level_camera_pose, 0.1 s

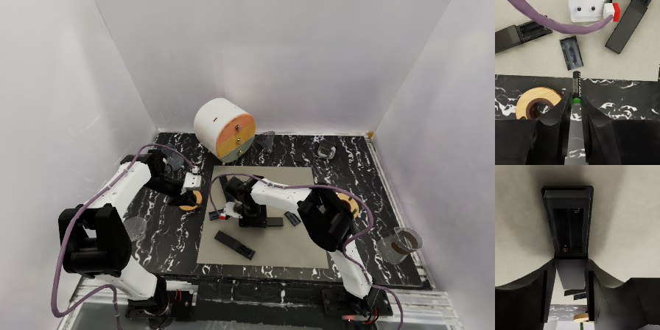R 34 798 352, 1 100 1, -1 -1 100, 34. L -213 679 376, 71 71 1, 1 1 -100, 9. Camera 817, -2 78 62, 100 3 0
R509700338501600501499499600034 L447670344571571501501501400009

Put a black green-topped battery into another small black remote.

R508699338500600500499500600018 L447670344571571501500500400000
